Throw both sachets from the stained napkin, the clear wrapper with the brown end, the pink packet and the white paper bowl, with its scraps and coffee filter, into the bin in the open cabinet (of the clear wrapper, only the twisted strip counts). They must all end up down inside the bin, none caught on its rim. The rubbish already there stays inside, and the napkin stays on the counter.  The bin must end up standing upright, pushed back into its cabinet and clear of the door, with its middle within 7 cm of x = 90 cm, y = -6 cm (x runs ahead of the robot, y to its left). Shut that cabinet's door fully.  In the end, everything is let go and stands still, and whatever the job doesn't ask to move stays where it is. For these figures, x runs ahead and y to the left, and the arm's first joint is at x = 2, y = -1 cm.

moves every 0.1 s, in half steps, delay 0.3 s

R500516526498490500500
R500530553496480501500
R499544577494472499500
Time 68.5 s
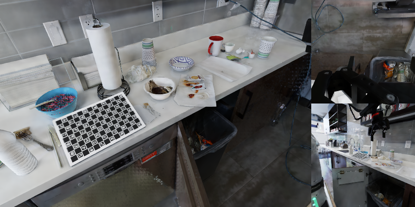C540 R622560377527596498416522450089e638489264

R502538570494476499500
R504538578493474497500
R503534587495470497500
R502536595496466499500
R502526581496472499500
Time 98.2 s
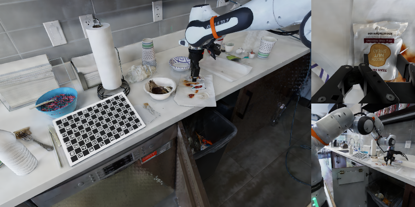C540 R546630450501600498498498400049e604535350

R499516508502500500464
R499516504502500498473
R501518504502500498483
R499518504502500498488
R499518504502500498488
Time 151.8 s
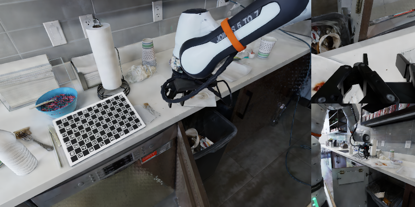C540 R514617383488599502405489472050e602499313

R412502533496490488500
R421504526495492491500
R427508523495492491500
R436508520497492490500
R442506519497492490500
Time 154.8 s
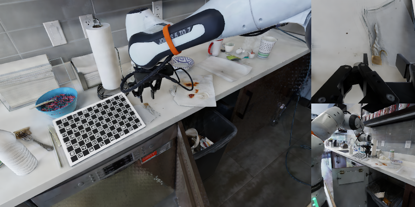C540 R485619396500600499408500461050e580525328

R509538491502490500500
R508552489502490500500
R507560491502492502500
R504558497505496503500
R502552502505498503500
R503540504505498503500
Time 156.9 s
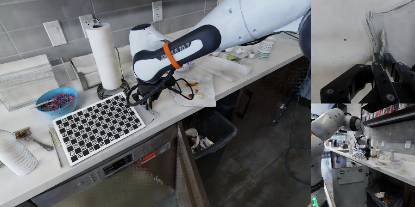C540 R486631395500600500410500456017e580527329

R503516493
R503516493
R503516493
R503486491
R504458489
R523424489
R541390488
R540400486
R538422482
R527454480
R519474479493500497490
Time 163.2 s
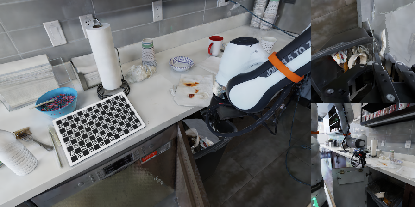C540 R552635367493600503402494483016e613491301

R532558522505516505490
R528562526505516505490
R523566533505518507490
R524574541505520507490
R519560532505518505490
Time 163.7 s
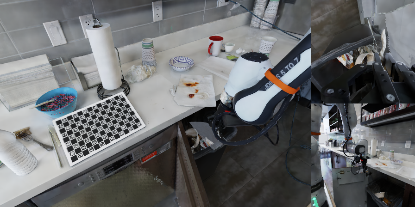C540 R559646371490599507401491491016e611495310

R516564538505518505490
R509566547505520507490
R508574555505522509490
R505560546505518507490
R503564550505520509490
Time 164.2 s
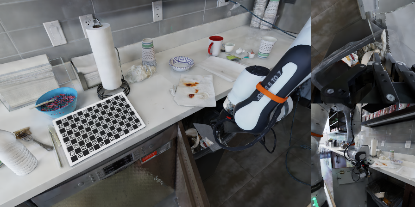C540 R564658376487599511401487500016e607501321

R498568553506522511490
R497574561506524511490
R493560548505518509490
R491562550506520511490
R488564554506522513490
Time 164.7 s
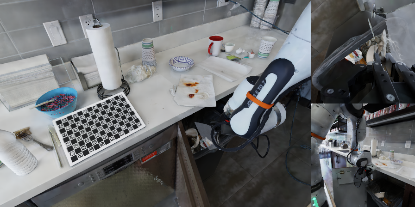C540 R567669384484597516402483511016e605511333

R487570563506526515490
R490556552506520511490
R488560556506522513490
R485562561508524515490
R482568569509526517490
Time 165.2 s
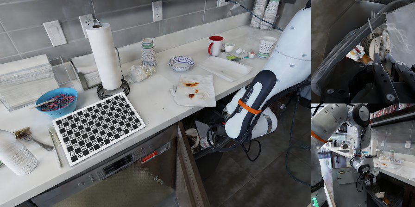C540 R568681393481596522405477521016e605524344

R486554555506520513490
R485558559506522513490
R483558565508526515490
R480560570509528517490
R482552557508522515490
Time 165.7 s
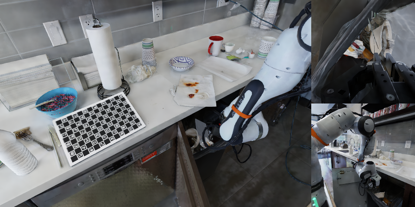C540 R568691403478593528410470531016e606537352

R484548553506520513490
R485540549506518513490
R482534545506518511490
R484528541506516511490
R485524535505514509490
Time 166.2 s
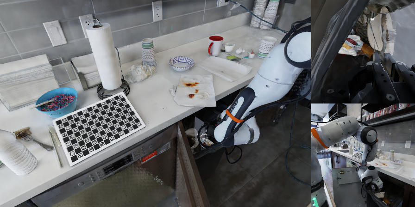C540 R567701413476591535417462541016e608551357

R486520528505512509490
R487516524503510508490
R489514522503510508490
R489512522503510508490
R489512522503510508490
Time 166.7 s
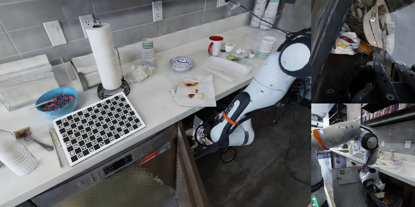C540 R566705418475589539421458545016e609558359

R490510516503508506534
R490506512503506506534
R491502507503504504534
R491500505501504504526
R491498505501502504516
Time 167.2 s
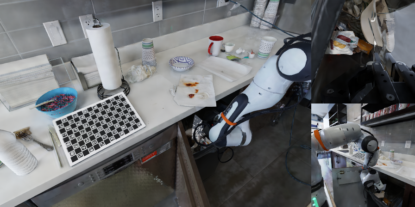C540 R565708421475588541424456548020e609562359

R492498503501502504507
R494500503
R496500501
hold
hold
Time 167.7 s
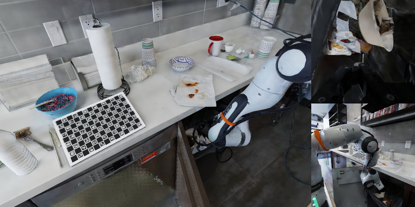C540 R565708422474587541425455548050e609563359

hold
hold
hold
hold
hold
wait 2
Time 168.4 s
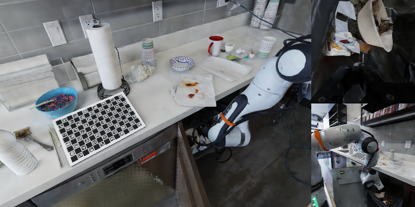C540 R564708422474587542426454549050e609563359

hold
R521492479495502497487
R542484457491502495487
R562474438489504492489
R558470443489502492500
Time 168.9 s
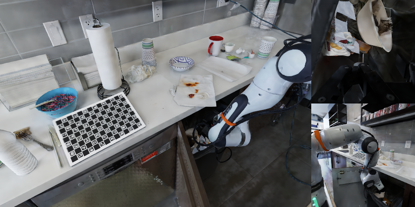C540 R564708422473587541426454548049e610563359

R563462434487502492486
R568460429486502490486
R577460420484502488488
R565464432486502490500
R564482430486502488485
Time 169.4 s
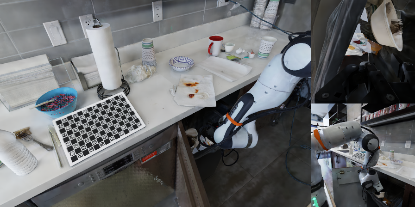C540 R572707415476589538426458552029e613559360

R566502427484504488485
R571518421482504487487
R559516437486504488500
R547534452488504490493
R537554464491504491493
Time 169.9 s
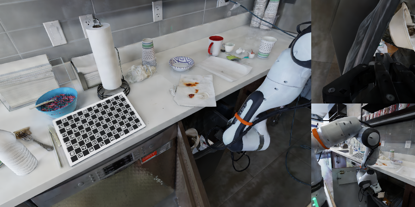C540 R581706403479593531425465556009e616553360

R532562473491502491495
R516570498495502493500e476556504
R500572526501502496500
R484554545
R473536552506500499500
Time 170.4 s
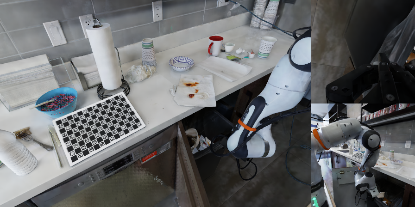C540 R587714395483595525425471559000e617556360

R463522564508500501500
R453510576510498502500
R458502573510498502500
R500500500500500500500
R500500500
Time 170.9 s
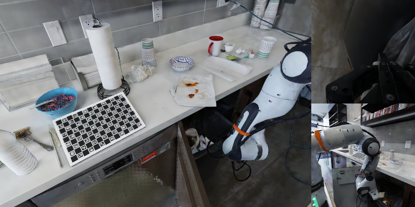C540 R584722399482595527426469559000e615565361

R501500496
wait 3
R498498502
R497498507
R492498513502500502500
R487498520
R477498534505500503500
R468496545507500503500
R457496563511500504500
R443496581513500506500
R432496599515500508500
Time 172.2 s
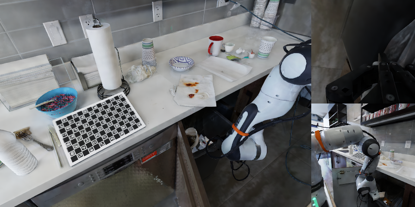C540 R583722400482594528426468559000e615567361

R422494613518498510500
R415492620518498510500
R411492622520498509500
R414492618519498507500
R419492609517498508500
